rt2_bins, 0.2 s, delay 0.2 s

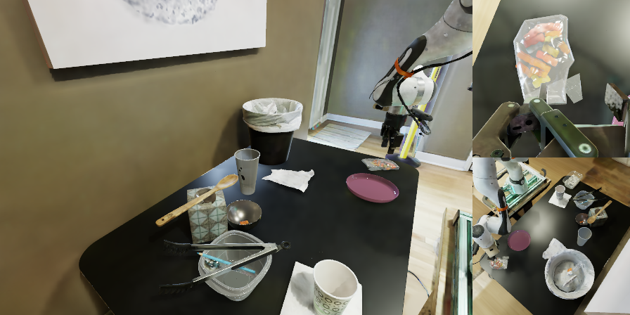R 337 -534 109, -2 -4 -100, -55 84 -2, 64. Camera 224 581 567, 60 -65 -47, -75 -66 -3

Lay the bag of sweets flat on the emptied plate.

0 128 124 127 128 128 128 70
